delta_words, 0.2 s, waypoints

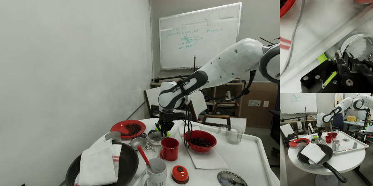R 118 465 714, -11 99 -3, -95 -11 -30, 8. Camera 497, -2 24 97, 100 7 0

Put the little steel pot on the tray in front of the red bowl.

R right 1 up 40 near 2 tipaway 0 close 8
